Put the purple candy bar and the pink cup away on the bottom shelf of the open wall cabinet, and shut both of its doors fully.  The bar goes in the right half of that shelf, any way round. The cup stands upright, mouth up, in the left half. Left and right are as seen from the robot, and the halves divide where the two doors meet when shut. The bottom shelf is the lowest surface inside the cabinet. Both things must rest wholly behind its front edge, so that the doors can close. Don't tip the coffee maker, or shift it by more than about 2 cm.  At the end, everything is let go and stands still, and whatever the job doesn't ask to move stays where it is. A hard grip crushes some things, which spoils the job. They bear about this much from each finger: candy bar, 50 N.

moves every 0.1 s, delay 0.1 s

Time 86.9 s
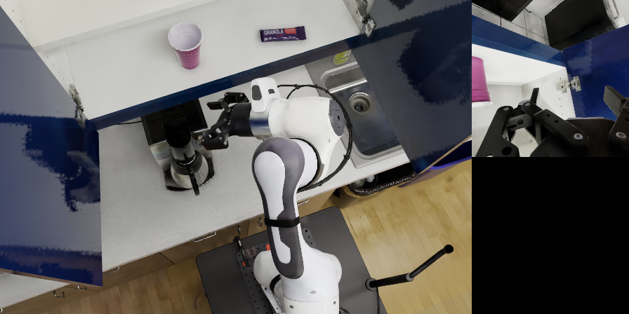C570 R479729358421556524462486409088e544751237

R458500456498511491500e498518473
R454500449499514491500e499523468
R452500444501516492500e501527465
R451500438503518493500e502530463
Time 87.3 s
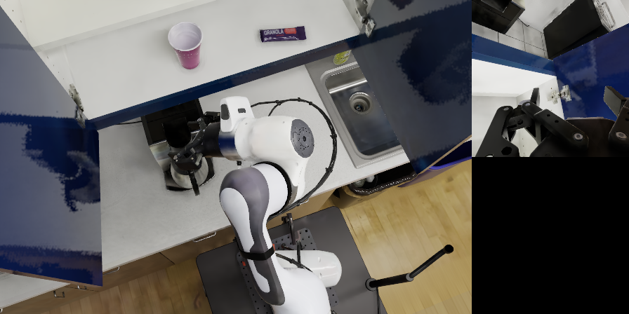C570 R467729344429565527454486412088e544755232

R451500434506520494500e504532463
R452501430508521496500e505535463
R454501427510521499500e507537463
R458502425512520502500e508539464
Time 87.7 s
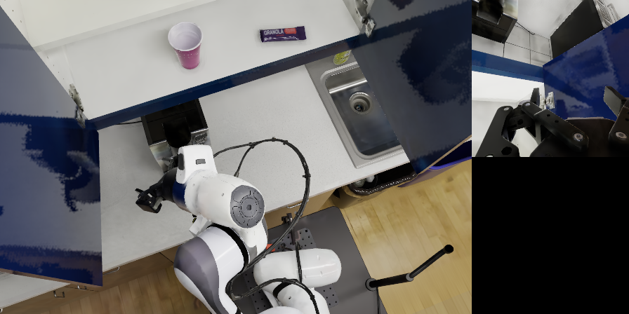C570 R452730322440570540440493421088e547763223

R462502425514520505500e509541466
R465503425515518507500e510541469
R469504427516516509500e510541471
R472505431516514511500e510539475
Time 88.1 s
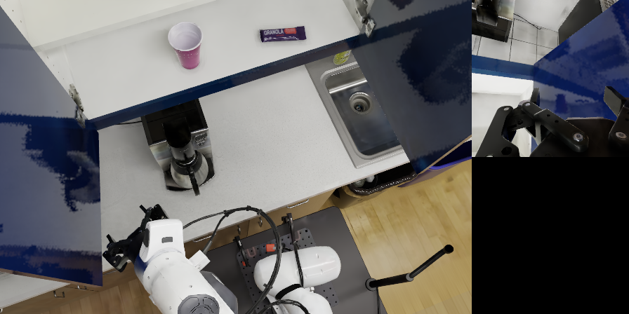C570 R440731293448562559426501433088e551774214

R476505437515512512500e510537478
R480506445513510512500e508533482
R484505455512507511500e506529485
R487504467510505510500e504524488
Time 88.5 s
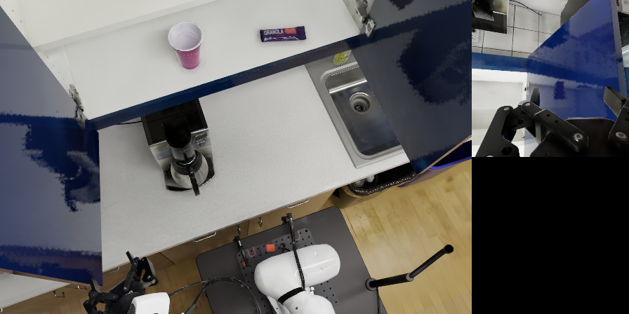C570 R434733272449548571419501441088e555782208

R490502481507504508500e502517492
R493501493505502505500e500511495
R495500501503501504500
R495499504502501503500
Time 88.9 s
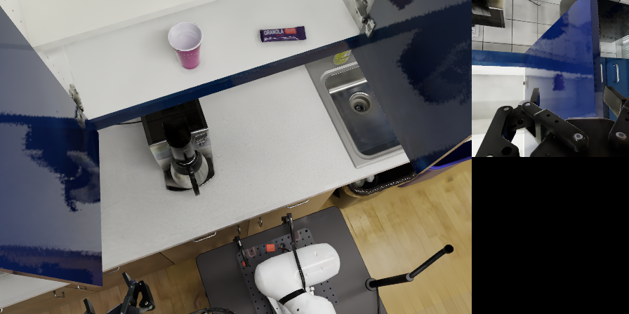C570 R433734266449543574418500443088e556786207

R495499505502501503500
R495500505502501502500
R495500505502500502500
R496501505
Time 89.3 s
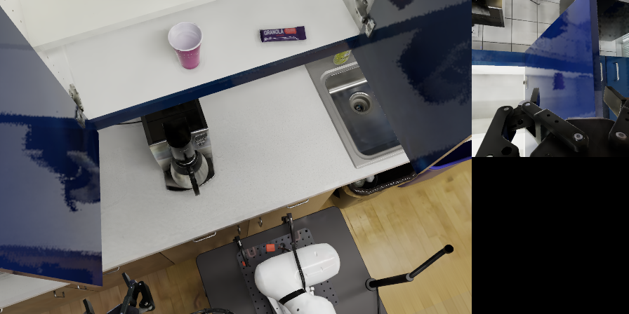C570 R433733266448542574418499443088e556786207

R497501504
R498501502
hold
hold
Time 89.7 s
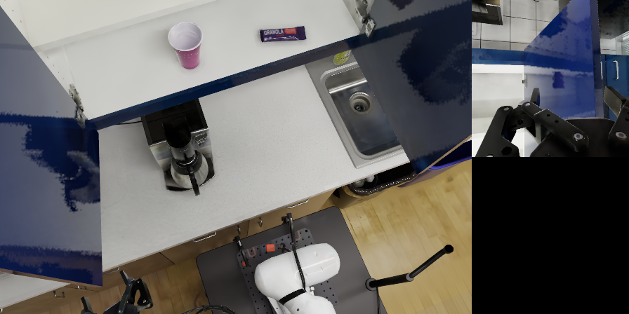C570 R432733267448541575418499443088e556787206

hold
hold
hold
hold
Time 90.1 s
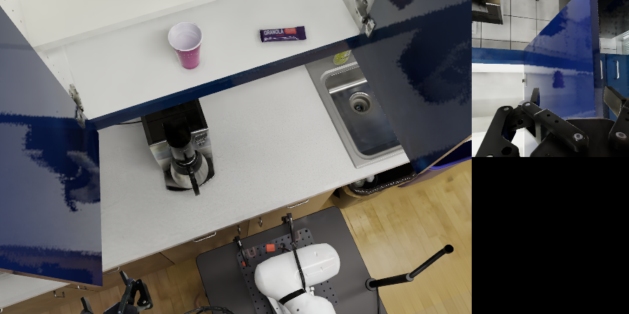C570 R432733267448541575418499443088e556787206

hold
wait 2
R486500501502503501500
R471500501503505502500
R457499501505508503500
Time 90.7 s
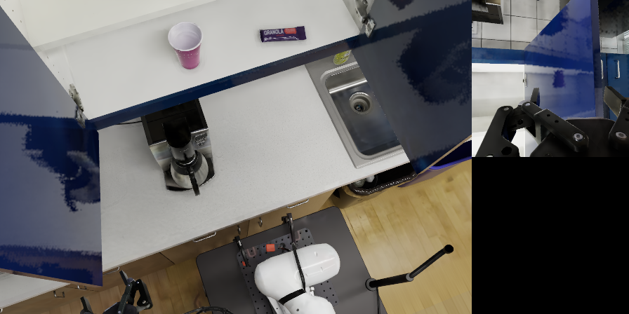C570 R431734267448540576417499444088e554787206

R461498501505507502500
R462496511505506502500
R465494519504505502500
R467493522503504502500
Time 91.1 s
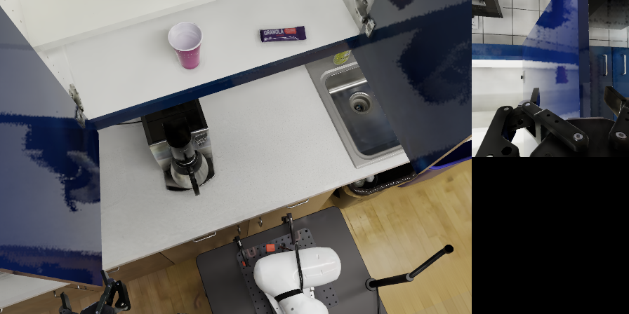C570 R418735270454534582413500451088e542789205

R481494528501503501500
R495494532
R514495524
R528496515497497499500
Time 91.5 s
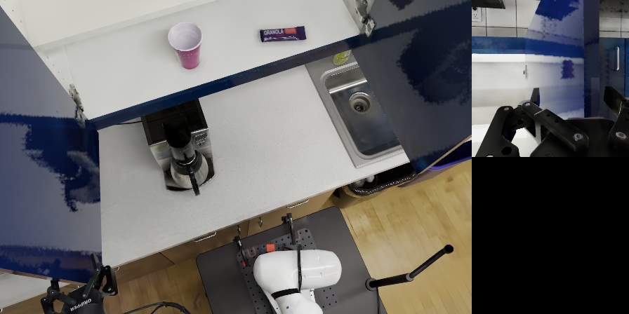C570 R415734281458531585410499456088e537789206

R540497508497495498500
R548499504496495497500
R549500506497496497500
R551502510497497497500
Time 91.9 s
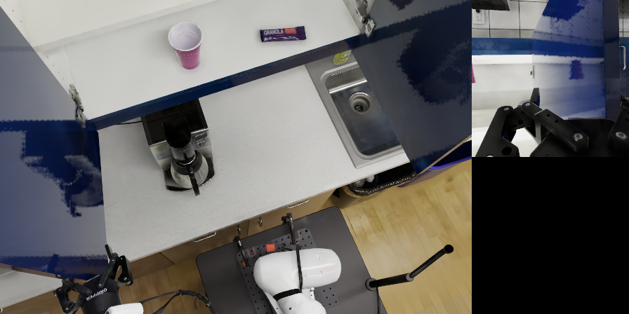C570 R424733283456533583411498454088e542788206

R551503513498498497500
R552503514498498497500
R541504512499499497500
R542504514499499496500
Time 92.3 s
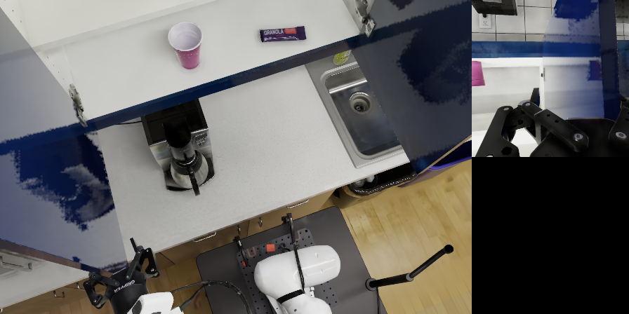C570 R437732286455536582412497453088e552789205

R542505516499499496500
R547505519498499496500
R539505516498500496500
R540505519498500496500
